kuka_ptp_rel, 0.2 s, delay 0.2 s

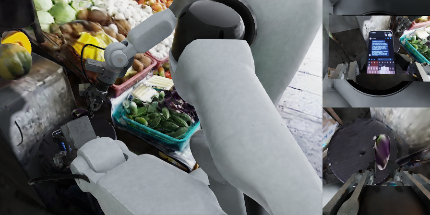R joints 7 78 -76 68 83 -33 7, 549 132 -33, 28 42 -86, 81 -58 -2, 32. L joints 141 -48 -71 -136 -45 14 7, 293 340 138, 77 -21 -61, -28 -96 -2, 78. Camera -181 541 687, 48 -58 -66, -77 -63 0

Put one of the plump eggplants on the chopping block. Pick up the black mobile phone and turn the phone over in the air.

R: PTP_REL {A1 -0.86, A2 1.50, A3 -0.55, A4 -2.85, A5 -0.63, A6 0.87, A7 -1.25}
R: GRIP(17.3)
L: GRIP(61.1)
